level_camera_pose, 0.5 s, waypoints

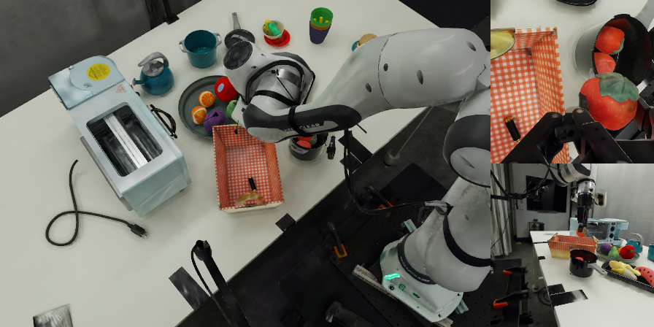R 101 889 553, 36 93 7, 93 -36 3, 46. Camera 1059, -1 89 45, 100 1 0
R525722388536593507593464503046

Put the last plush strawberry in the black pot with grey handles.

R540721393536593503593464505006
